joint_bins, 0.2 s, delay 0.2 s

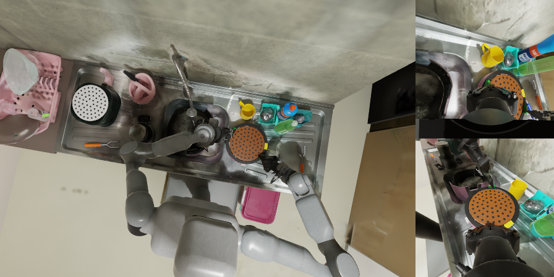R joints 25 -10 -84 122 46 -23 -33, 340 -256 83, 30 51 -81, 87 -49 1, 0. L joints 18 -64 32 -102 -125 27 -63, 452 -105 78, 30 -51 -81, -9 -86 51, 0. Camera 263 3 1490, 8 2 -100, 20 -98 0

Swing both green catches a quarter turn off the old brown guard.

131 128 132 130 130 121 125 0 122 128 131 125 122 123 124 0
